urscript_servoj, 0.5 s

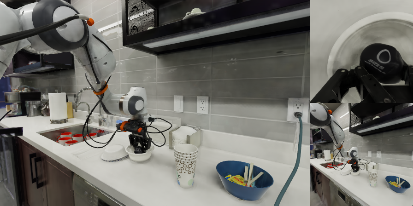R joints 5 26 9 -110 -6 137 11, 617 147 28, 4 1 -100, -12 99 0, 52. Camera 103 -424 372, 74 67 -10, 67 -74 -1
servoj([0.0938, 0.4536, 0.1493, -1.9214, -0.0978, 2.3964, 0.1929])
rq_move(105)

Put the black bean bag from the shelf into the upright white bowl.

servoj([0.1016, 0.4678, 0.1405, -1.9144, -0.0954, 2.4093, 0.2020])
rq_move(222)
